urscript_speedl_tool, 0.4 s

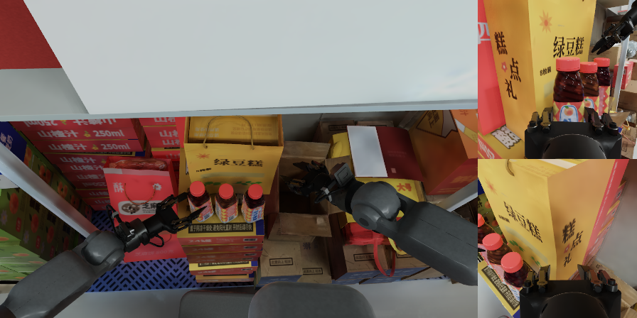R 158 1011 451, -49 68 55, 72 -3 69, 52. L -92 1096 395, 79 21 58, 59 0 -81, 54. Camera 1077, 2 90 43, 100 -2 0

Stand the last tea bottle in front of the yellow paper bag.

speedl(in_tool([0.000, 0.000, 0.000, 0.00, 0.00, 0.00]), a=5) # right
rq_move(106) # right
speedl(in_tool([-0.017, 0.000, 0.003, 0.00, 0.00, 0.00]), a=5) # left
rq_move(216) # left
